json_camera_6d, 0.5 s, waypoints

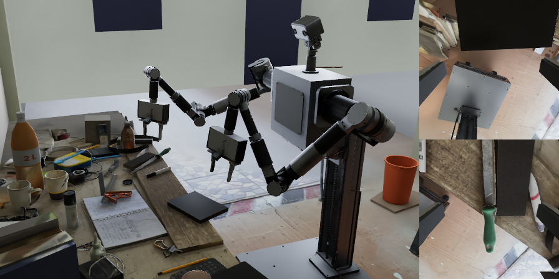R -269 -18 2097, -6 96 26, -85 -19 49, 82. L 41 127 1666, -16 92 35, -68 -36 64, 82. Base. Camera 849, 0 -94 -34
{"right": {"position": [-0.269, -0.018, 2.097], "rotation": [-0.526, 0.193, -0.828, -0.848, -0.189, 0.495], "gripper": 0.082}, "left": {"position": [0.041, 0.127, 1.666], "rotation": [-0.716, 0.130, -0.686, -0.678, -0.361, 0.640], "gripper": 0.082}, "base": [0.000, 0.000, 0.000]}

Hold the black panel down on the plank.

{"right": {"position": [-0.269, -0.018, 2.097], "rotation": [-0.527, 0.193, -0.827, -0.847, -0.190, 0.496], "gripper": 0.081}, "left": {"position": [0.041, 0.127, 1.666], "rotation": [-0.716, 0.130, -0.685, -0.678, -0.361, 0.640], "gripper": 0.082}, "base": [0.022, 0.010, 0.000]}
